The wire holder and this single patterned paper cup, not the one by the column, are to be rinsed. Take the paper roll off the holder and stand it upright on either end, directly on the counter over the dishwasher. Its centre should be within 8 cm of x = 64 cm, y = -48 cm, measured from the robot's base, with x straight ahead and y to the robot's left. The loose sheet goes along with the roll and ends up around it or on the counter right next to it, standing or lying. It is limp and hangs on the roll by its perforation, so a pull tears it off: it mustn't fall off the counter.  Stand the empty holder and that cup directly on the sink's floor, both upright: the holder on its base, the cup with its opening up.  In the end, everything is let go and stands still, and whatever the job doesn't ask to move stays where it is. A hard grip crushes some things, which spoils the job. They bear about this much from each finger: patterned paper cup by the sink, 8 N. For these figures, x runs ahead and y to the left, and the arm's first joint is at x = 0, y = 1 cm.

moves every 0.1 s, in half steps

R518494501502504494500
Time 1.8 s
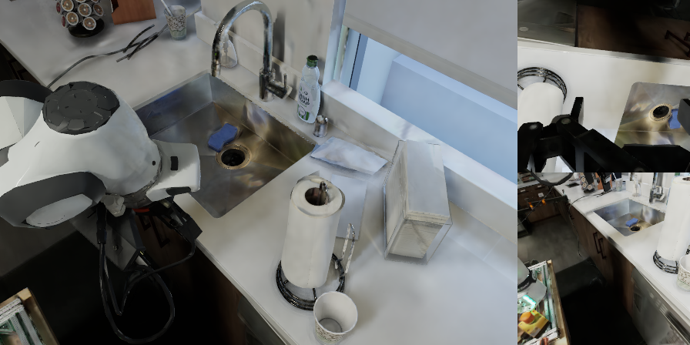C549 R460653353509596526423490563088e348595280

R535488502505510491500
R564478503510518482500
R585472501511524476500
R580476498508522480500
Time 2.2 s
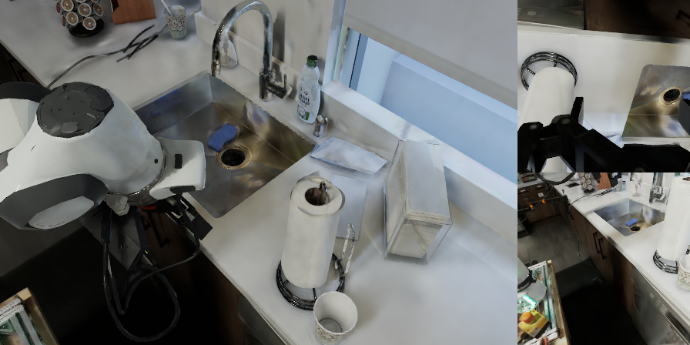C549 R467650354518594530427492568088e349595280

R585474497508524480500
R591472497509526478500
R587472497509524478500
R591470497509524478500
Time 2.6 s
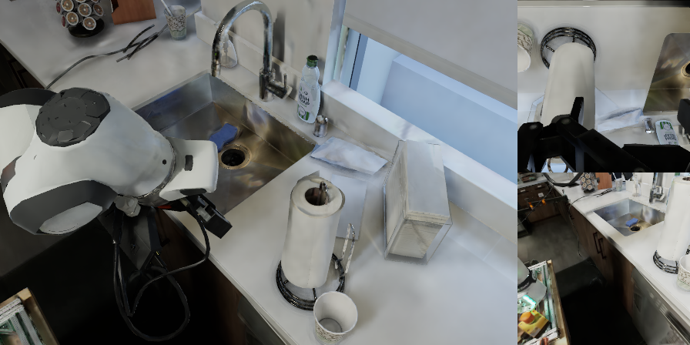C549 R478646355531589533434495575088e350594282

R594468495508526475500
R587470495507524477500
R583472496506522479500
R572474497506520481500
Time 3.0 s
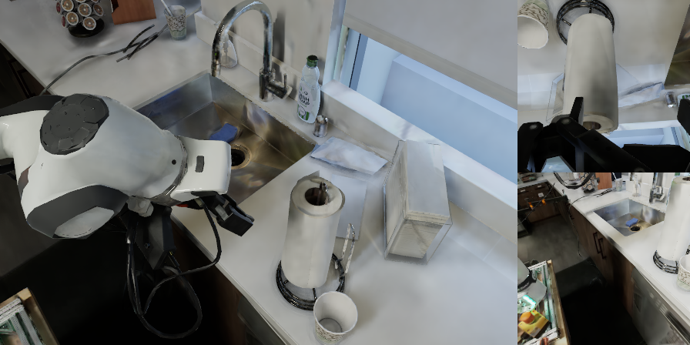C549 R489643355543584534442497581088e352593285

R566476497503518484500
R556478496502516486500
R549480496502514488500
R537484495499510489500
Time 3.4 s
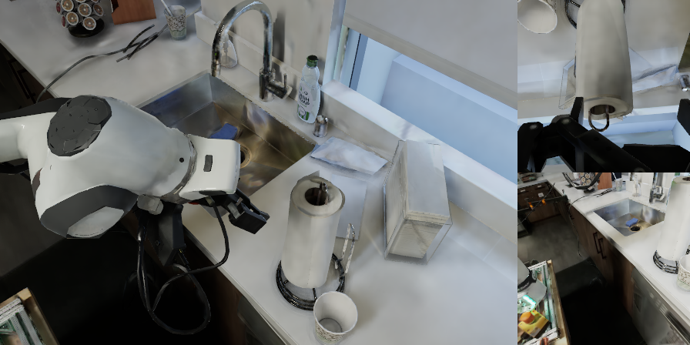C549 R496640355549580534447497585088e354592287

R533486495499510491500
R531486495499510491500
R531486495500510492500
R533486495500510492500
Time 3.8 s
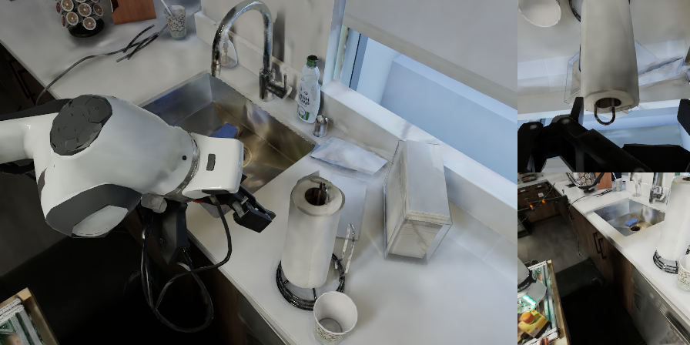C549 R498639356552579533449498586088e355592288

R533486495500508492500
R529488494499508491500
R523490494498506493500
R518490495497506495500
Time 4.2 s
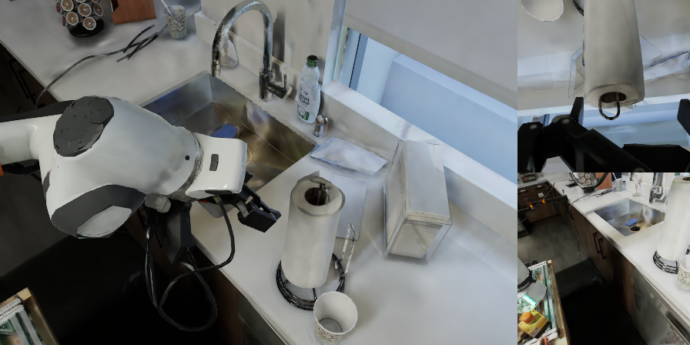C549 R500639356554577533451498587088e356591289

R514490494497504495500
R514490494497504495500
R512492493497504495500
R512494495
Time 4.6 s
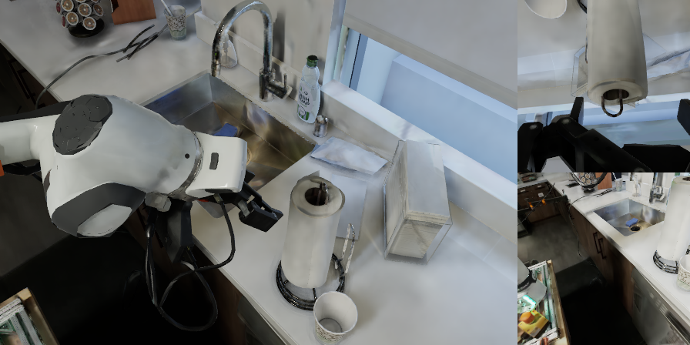C549 R501638355556577532452499588088e356591290

R507496498
R504498499
hold
hold
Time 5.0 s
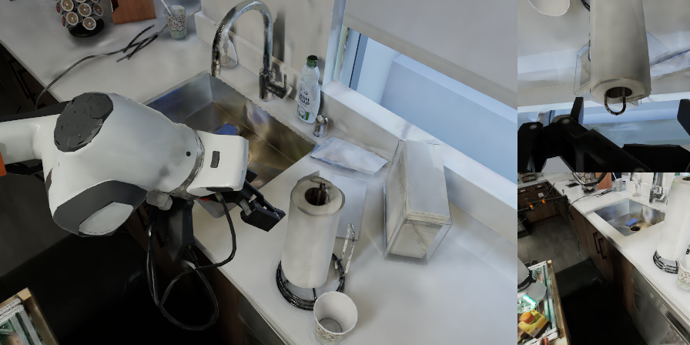C549 R502638355557576531452500588088e357591290

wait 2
R505522506503500497500
R510542509505500491500
R517572514509502486500
R516592515509502484500
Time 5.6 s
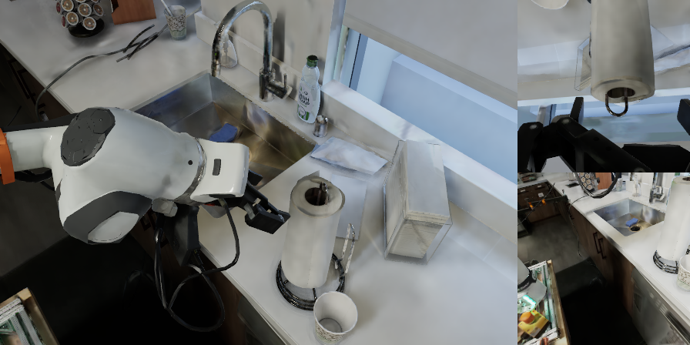C549 R505642356561572532453501588088e358591291

R514596515511502485500
R520596517514500483500
R525590520514500481500
R517566518510498486500
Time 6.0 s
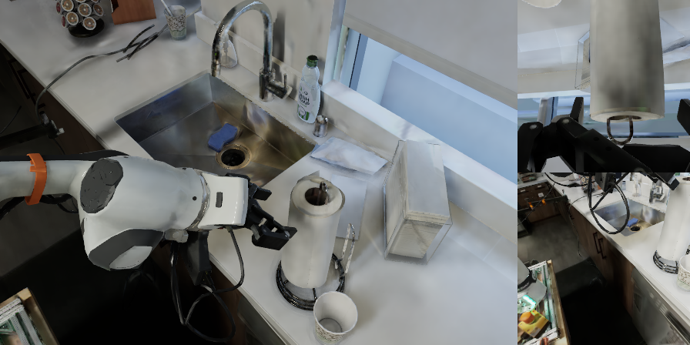C549 R509656359569564534455501589088e364590294

R521550521507498492500
R526532523504498495500
R536518526
R546510527
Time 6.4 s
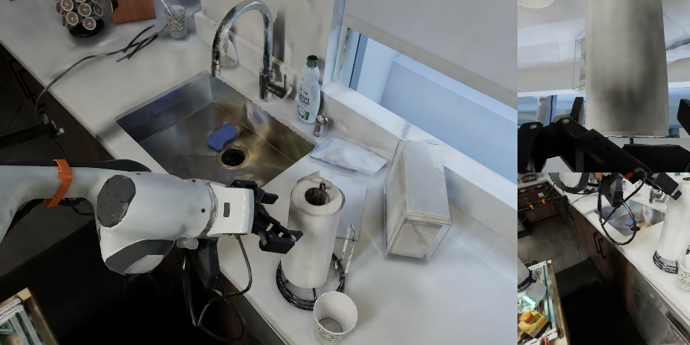C549 R513661362570562535455500589088e371590297

R556504530
R560500531
R545500524
R541502523
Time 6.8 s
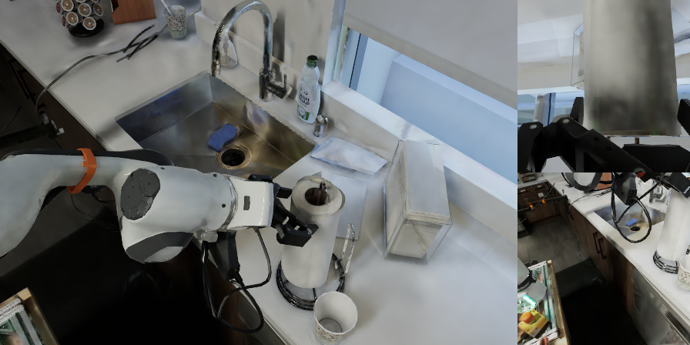C549 R520661365571561536455499589088e378590301

R535502521
R532502518
R526502516
R523502513
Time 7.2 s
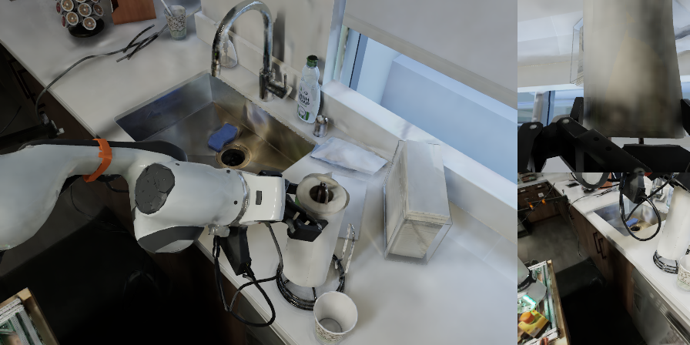C549 R525661368571561535456500590088e382591305

R519502512
R517502512
R517504512
R517504514
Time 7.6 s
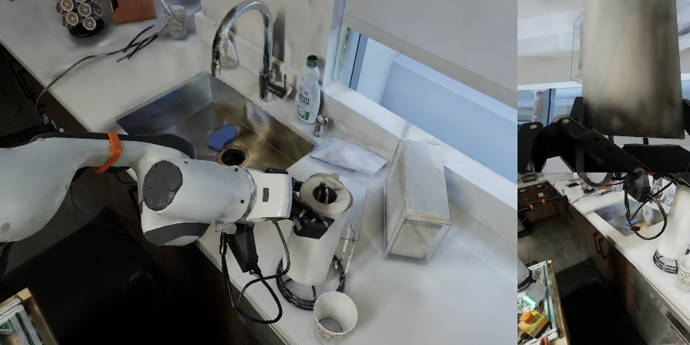C549 R528661369572560535456500590088e383591308

R513506512499496504500
R507506511499494504500
R502506507499494504500
R498506506498494506500
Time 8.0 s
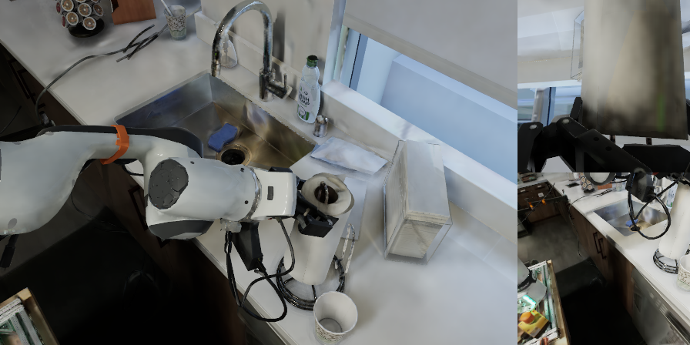C549 R529661369572560535456500590088e385592310

R496506505498494506500
R494506505498494506500
R494504505
R494504505
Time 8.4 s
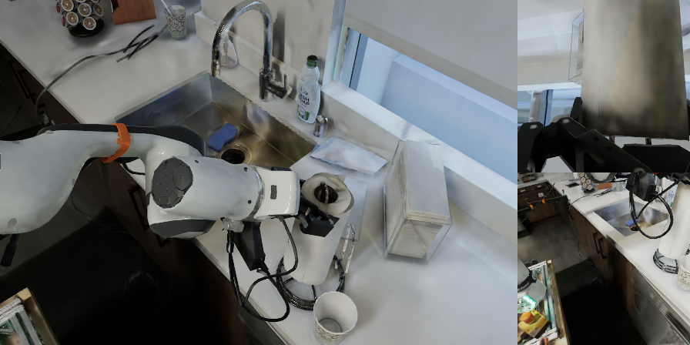C549 R529661370570561536454500589088e385592310

R495502503
R496502501
hold
hold
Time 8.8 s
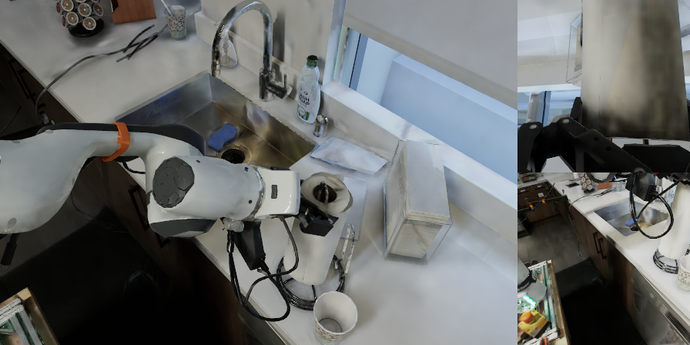C549 R529661370570562536454500589088e385592310

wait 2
R504498501
R509498505
R515498507
R520498510
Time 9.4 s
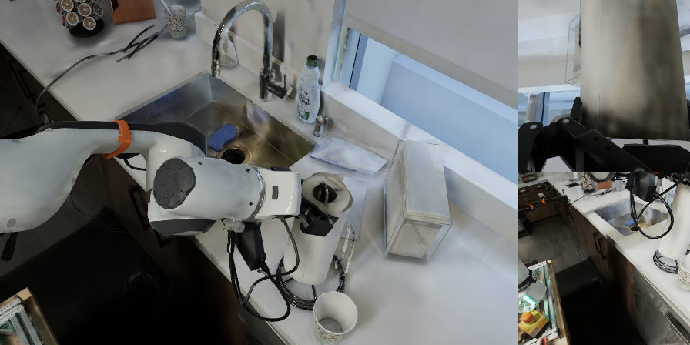C549 R529661370569562537453499588088e385592310

R526498512
R527498513
R524498510
R520498508
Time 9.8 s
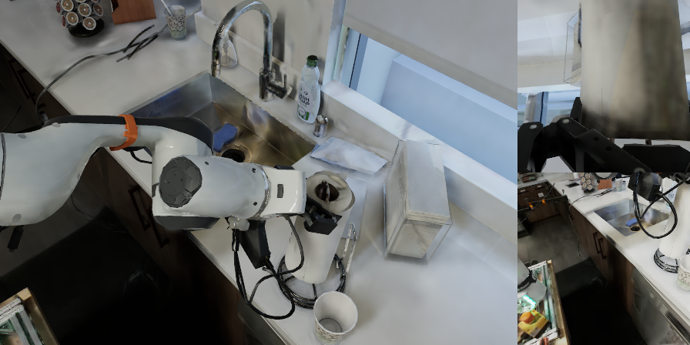C549 R531661371569562537453499588088e386592312

R517498505
R513498504
R511498504
R511498504
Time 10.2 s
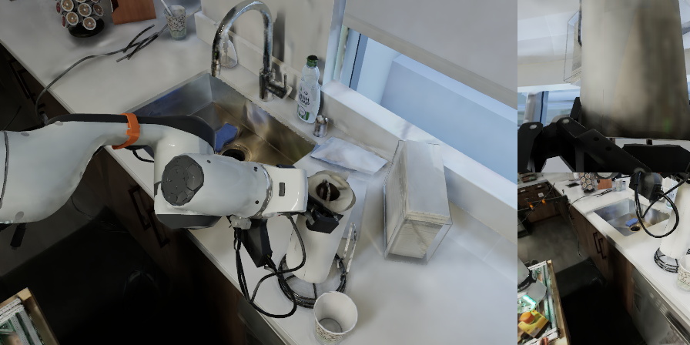C549 R531661372569562537453499588088e386592313

R510500501
R508500500
R506500500
hold
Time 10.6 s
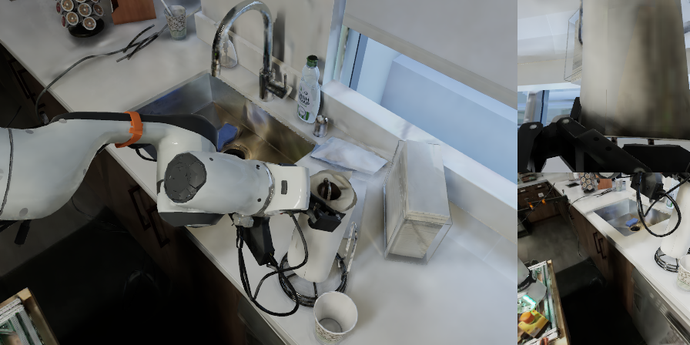C549 R533661372569562537453500588088e387593314

hold
hold
hold
hold
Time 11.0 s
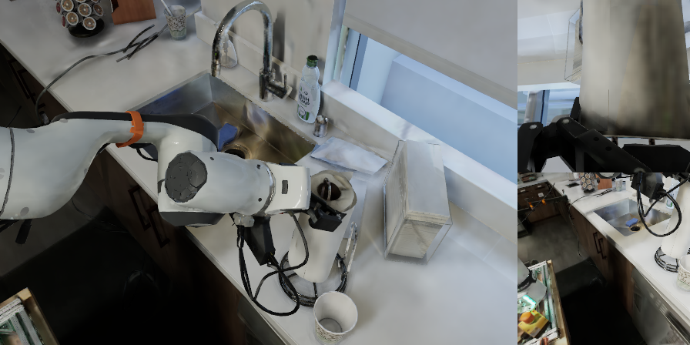C549 R533661372570562536454500589088e387593315

hold
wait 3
R499500498500500500460
R499500498500500500460
R497500497500500500460
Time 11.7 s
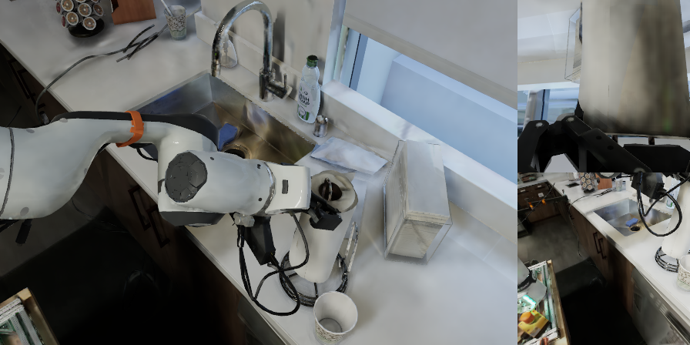C549 R533661372570562537454500589083e387593315

R497502497500500500460
R497504497500500500460
R497504497500500500460
R497504497
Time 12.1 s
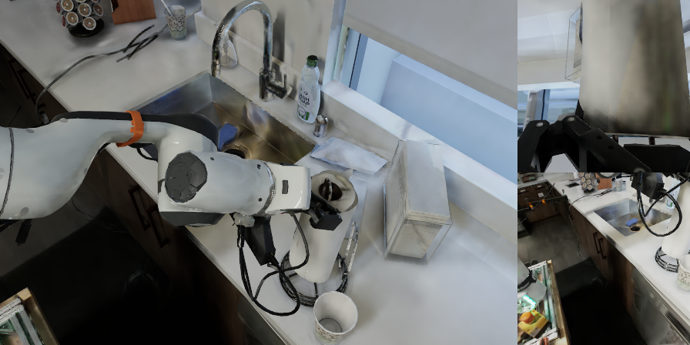C549 R533661372570562537454500589082e387593315

R496504499
R496504499
R496504499
R496504499
R496504499
R496504499
R496504499
R499504498
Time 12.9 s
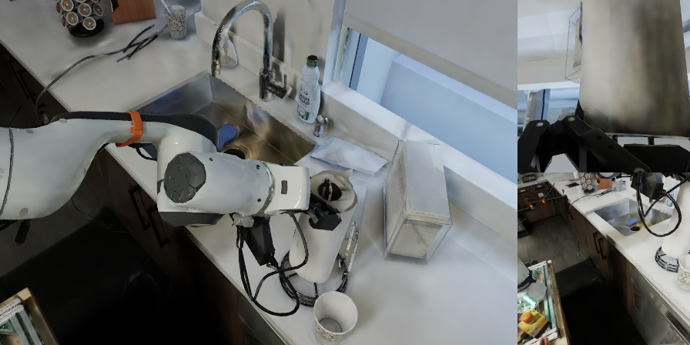C549 R533661372570561537454500589082e387593314

R499502498
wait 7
R495482496
R488462492
R482436490
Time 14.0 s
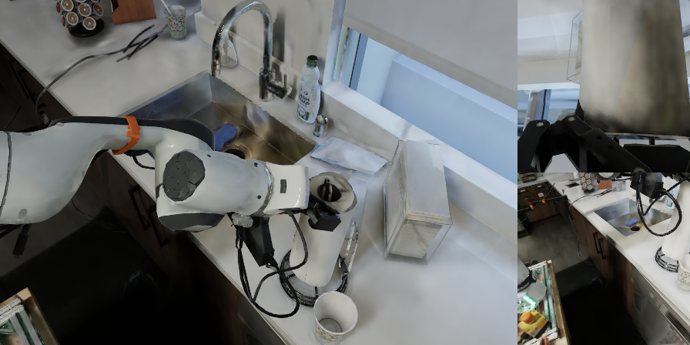C549 R532661371570562535454503588082e386592313

R480410492506502500490
R482376499510504501490
R484352504510504501490
R490334505510506501490
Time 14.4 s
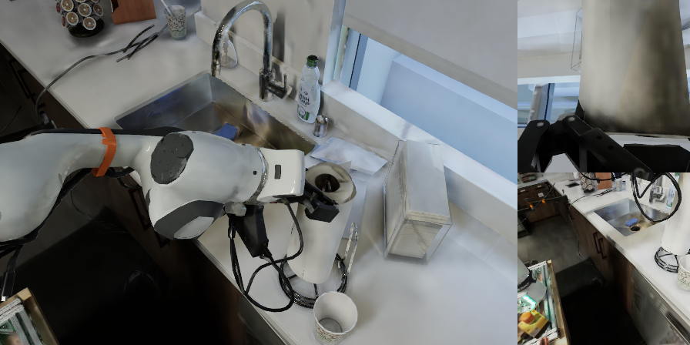C549 R530650370570563534454503589082e383591305

R497324503508508500490
R501324504506508500490
R505326506506510500490
R506330506504510499490
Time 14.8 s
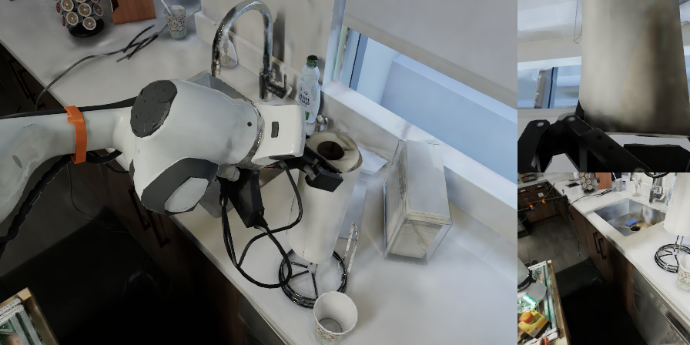C549 R529628369571562534456501590082e378590301

R506332506504510499490
R506332506504512501490
R506332506504512501490
R506330506502512501490
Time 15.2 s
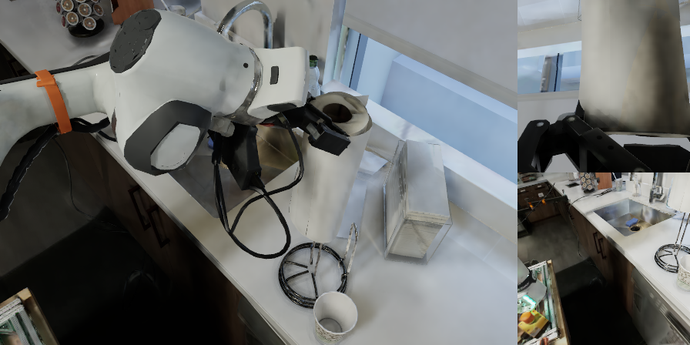C549 R529608369571562532458501591082e378590300

R508332507502512499490
R512336510502512499490
R515340513502514499490
R519362514502512499490
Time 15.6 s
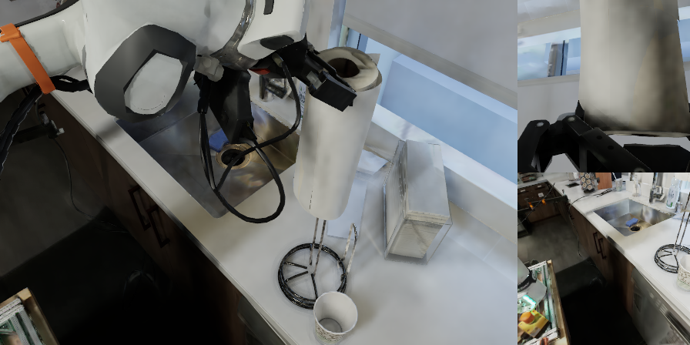C549 R528588368572562530461501592082e379590303

R518380516502510499490
R517416518502508499490
R516442522502506499490
R514460521
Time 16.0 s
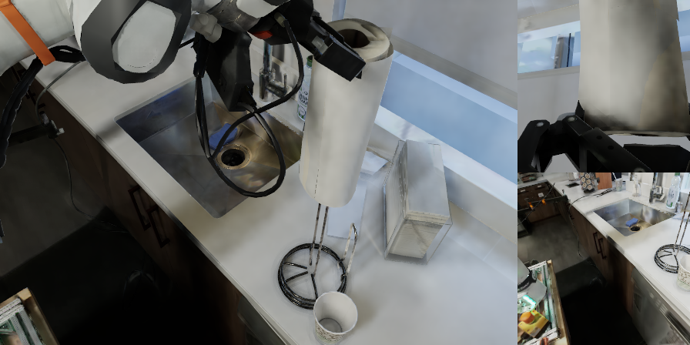C549 R529579368573562528463502593082e382591307

R511468520
R507470519504504499490
R504468516506504500490
R502466515506502500490
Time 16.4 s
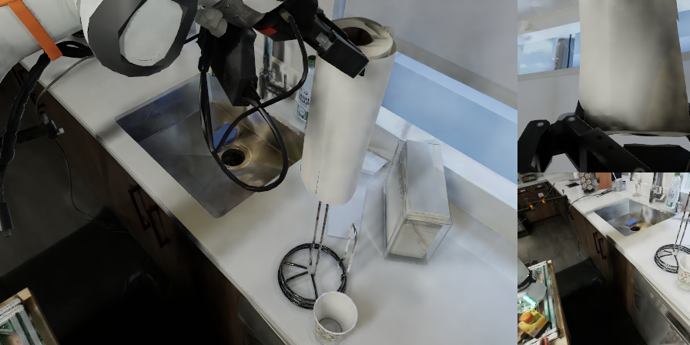C549 R530579369573563527464501593082e384591309

R501468511
R499474504
R498482501
R498492499
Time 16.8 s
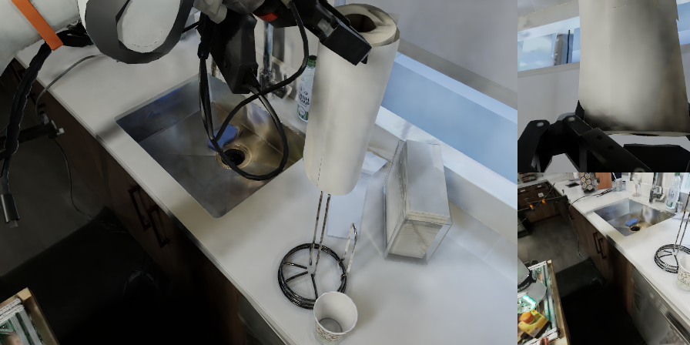C549 R530575370574562528465500594082e386592311

hold
R498504501
R498504501
R498504501
R498504501
R498504501
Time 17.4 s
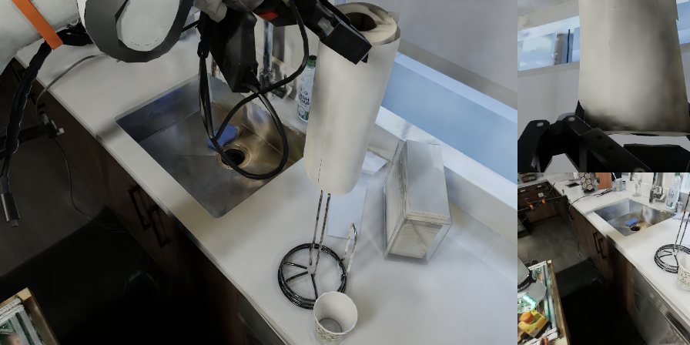C549 R530575370574562528465500594082e386592311

R498502501
R498502499
R498502499
R498504499
R498502499
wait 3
R515498479
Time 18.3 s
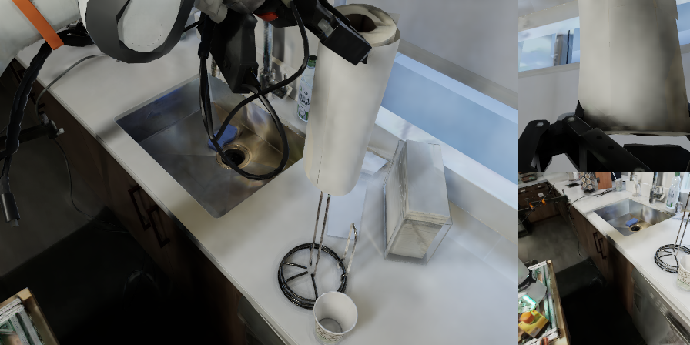C549 R530575370573562528465499594082e386592311

R531498461
R550498440
R566498428
R575496425495500496490
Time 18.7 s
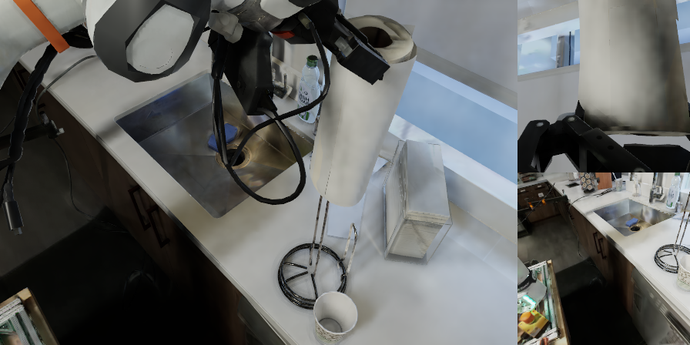C549 R535576362573562530465496593082e387592310

R562494448493502496490
R563498450491500495490
R565502451492500498490
R573504439492500498490
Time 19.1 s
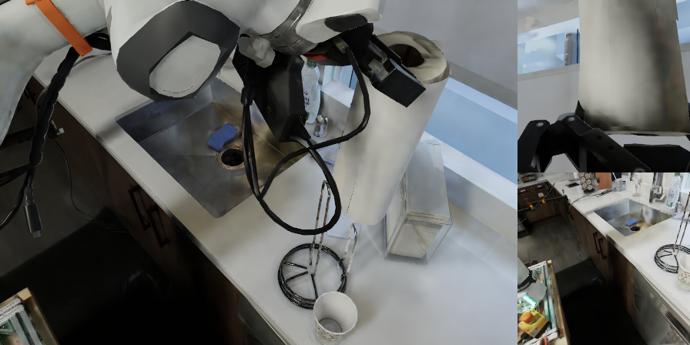C549 R542577354573561530465496594082e392594312

R565502447492500498490
R564518449492500498490
R561532452492500498490
R564546449492500498490
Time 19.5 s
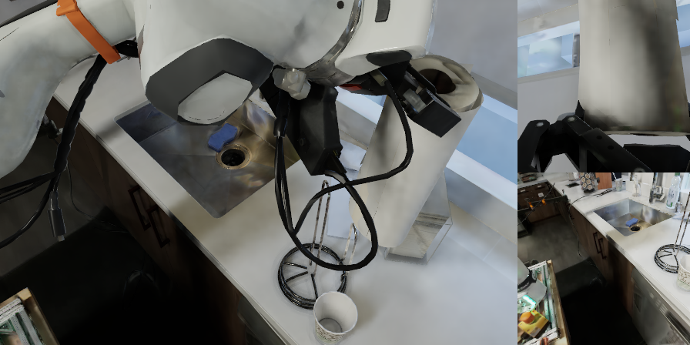C549 R550580346573562529465497594082e397596314

R553536458493500496490
R550544459495500496490
R547554462495500494490
R550568459496498493490
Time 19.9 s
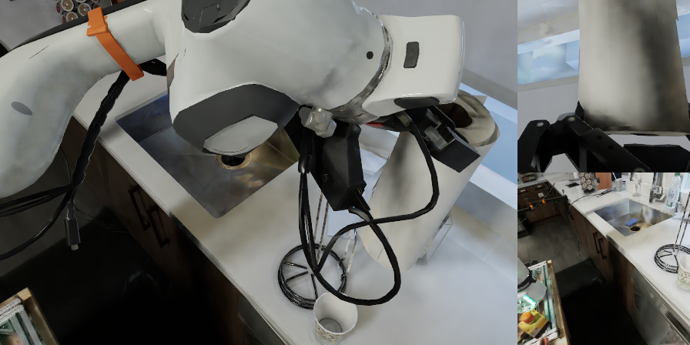C549 R555588341572563528465498594082e400597314

R542556465496498493490
R540562464498498493490
R538564464497500495490
R541574460497500495490
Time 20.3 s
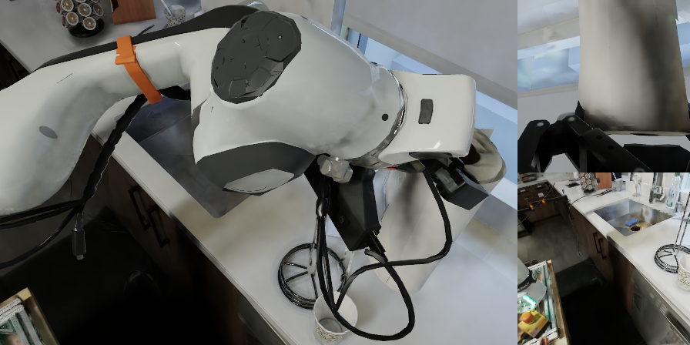C549 R559598336572563528465498594082e400597314

R535558467497500495490
R538562466498498493490
R538564466498498493490
R541572460498498493490
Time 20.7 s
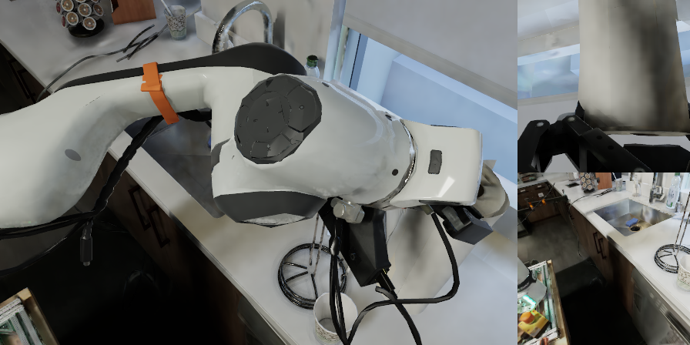C549 R563608332572563528465497594082e402598314

R536558465496500493490
R538560466496500493490
R538564464498500493490
R541574460497498495490
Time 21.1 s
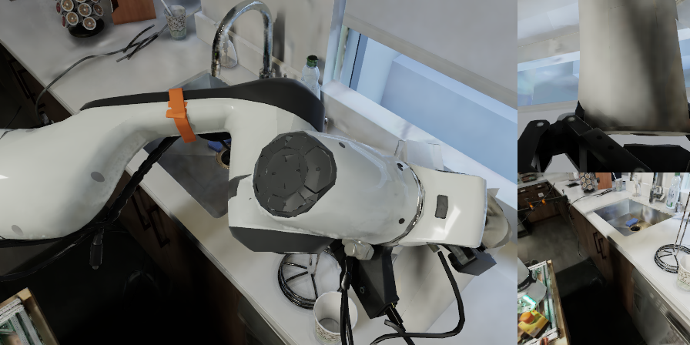C549 R567619328572563529465497594082e404599314

R536558463497500495490
R539562462495500494490
R540564464496500493490
R543574461496500493490
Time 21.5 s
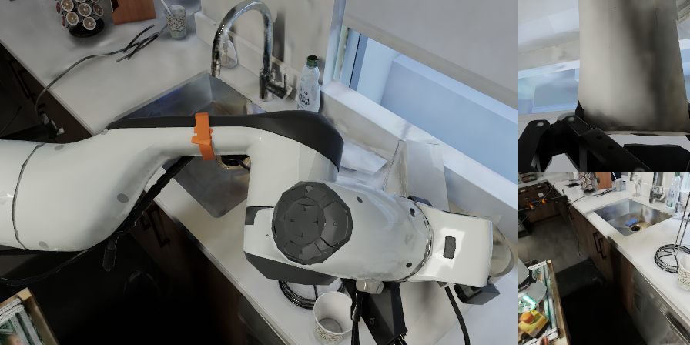C549 R571629323572563529465497594082e408601314

R536560465496500493490
R534564464495500494490
R533568466497500495490
R534578464497500495490
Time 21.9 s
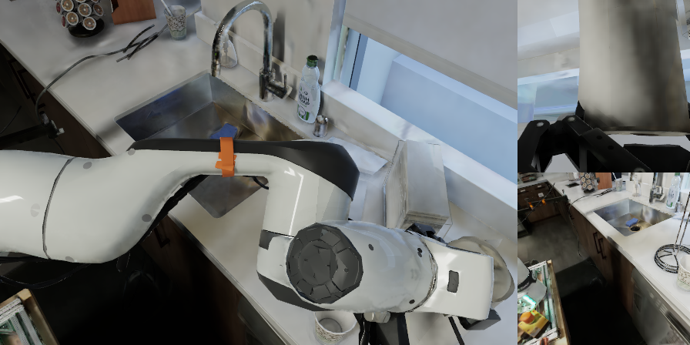C549 R574639320572563529465497594082e411603314

R530564470497500495490
R525570472495500494490
R522574477496500493490
R519584479498500493490
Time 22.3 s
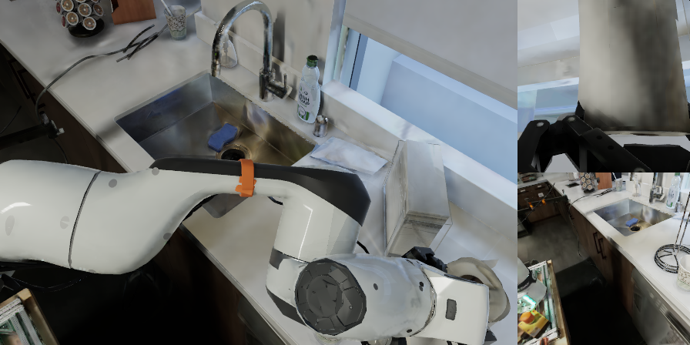C549 R577651318572563529465498593082e415606315

R517568480497502495490
R513564479495502494490
R512554483495502494490
R509550484497500495490
